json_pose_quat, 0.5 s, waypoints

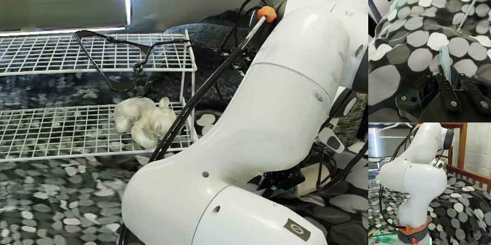R 534 167 340, -55 31 -78, 50 86 -1, 20. Camera -400 -218 1081, 73 48 -49, 55 -83 0
{"arm": {"position": [0.534, 0.167, 0.340], "rotation": [0.325, -0.246, -0.909, -0.084], "gripper": 0.020}}

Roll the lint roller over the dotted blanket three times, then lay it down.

{"arm": {"position": [0.534, 0.167, 0.339], "rotation": [0.324, -0.250, -0.908, -0.087], "gripper": 0.044}}
